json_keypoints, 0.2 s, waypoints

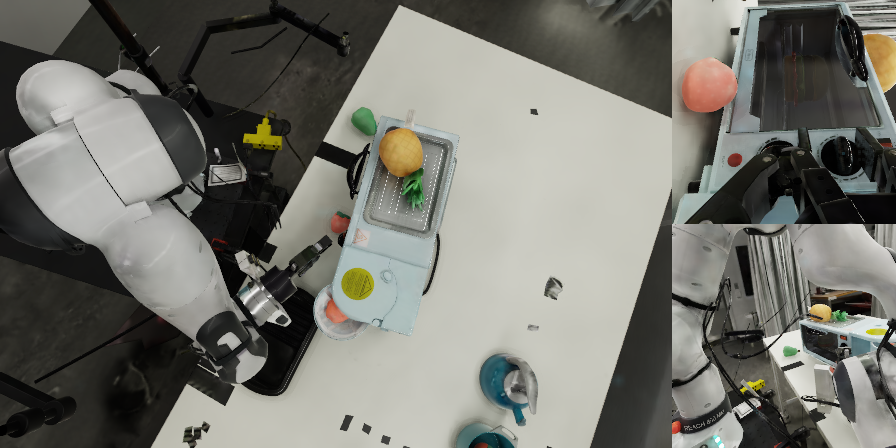R 430 -43 128, 52 85 0, 3 -2 100, 38. Camera 497 -180 947, -7 22 -97, 96 29 0
{"arm": {"points": [367.7, -145.1, 128.5, 429.4, -42.2, 99.2, 431.4, -43.3, 157.2]}}

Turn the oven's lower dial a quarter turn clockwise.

{"arm": {"points": [342.7, -145.3, 149.5, 406.4, -47.0, 110.8, 406.3, -41.2, 168.3]}}
